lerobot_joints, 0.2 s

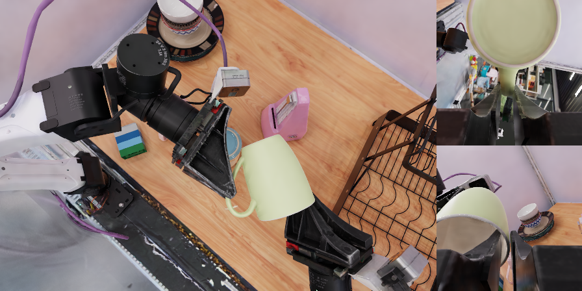R joints 36 54 26 52 -11 40, 242 -64 339, 62 68 39, 76 -38 -52, 8. L joints -31 65 66 -18 51 -80, 176 22 368, 13 -97 -19, 8 -18 98, 13. Camera 132 2 763, 19 17 -97, 65 -76 0
{"right_j1.pos": 36.3, "right_j2.pos": 54.0, "right_j3.pos": 26.3, "right_j4.pos": 52.0, "right_j5.pos": -10.9, "right_j6.pos": 40.5, "right_grip.pos": 9, "left_j1.pos": -30.9, "left_j2.pos": 64.6, "left_j3.pos": 65.7, "left_j4.pos": -17.8, "left_j5.pos": 50.6, "left_j6.pos": -79.7, "left_grip.pos": 15}

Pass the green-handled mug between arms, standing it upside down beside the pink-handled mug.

{"right_j1.pos": 36.5, "right_j2.pos": 53.9, "right_j3.pos": 26.5, "right_j4.pos": 51.5, "right_j5.pos": -10.6, "right_j6.pos": 40.7, "right_grip.pos": 42, "left_j1.pos": -31.0, "left_j2.pos": 64.5, "left_j3.pos": 65.8, "left_j4.pos": -17.8, "left_j5.pos": 50.5, "left_j6.pos": -79.3, "left_grip.pos": 0}
